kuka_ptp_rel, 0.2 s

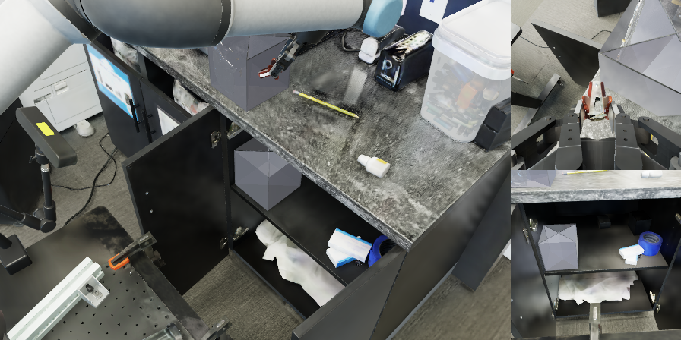R joints -181 -28 45 -88 -68 -127, 770 212 540, -31 38 -87, 84 55 -7, 28. Camera 156 -459 1179, 43 52 -74, 78 -63 0

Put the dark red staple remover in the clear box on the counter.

PTP_REL {A1 1.71, A2 -3.80, A3 1.40, A4 -3.45, A5 -2.51, A6 6.80}
GRIP(0.0)
